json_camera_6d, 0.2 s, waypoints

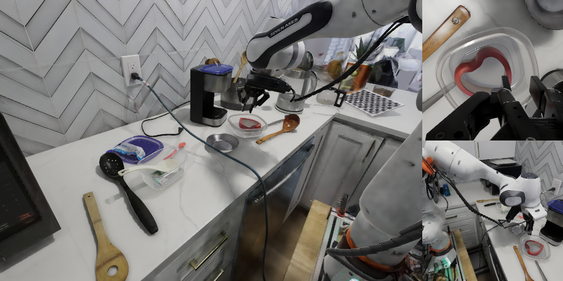R 151 -133 885, -19 74 65, -98 -19 -8, 29. Camera 478, 5 -85 -53
{"arm": {"position": [0.151, -0.133, 0.885], "rotation": [-0.063, 0.650, -0.757, -0.979, -0.187, -0.080], "gripper": 0.029}}

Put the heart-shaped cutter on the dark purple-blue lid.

{"arm": {"position": [0.142, -0.143, 0.910], "rotation": [-0.046, 0.667, -0.744, -0.990, -0.127, -0.053], "gripper": 0.028}}
